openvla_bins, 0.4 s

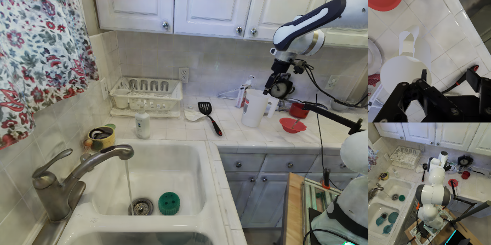R 433 -162 935, -17 78 61, -60 41 -69, 70. Camera 569, 6 -85 -51

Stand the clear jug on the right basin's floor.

157 110 139 127 142 135 203
